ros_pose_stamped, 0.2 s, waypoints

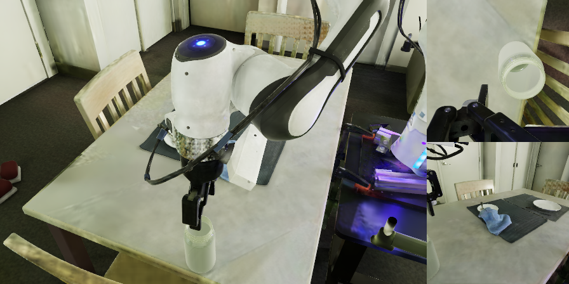R 451 526 178, 1 0 -100, -11 99 0, 88. Camera 264 914 703, 30 -71 -63, -92 -39 0
pose: {position: {x: 0.4505, y: 0.5263, z: 0.1775}, orientation: {x: -0.055, y: 0.998, z: 0.002, w: 0.003}}
gripper: {position: 0.0877}

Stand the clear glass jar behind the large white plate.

pose: {position: {x: 0.4569, y: 0.5325, z: 0.1789}, orientation: {x: -0.037, y: 0.999, z: 0.000, w: 0.000}}
gripper: {position: 0.0878}
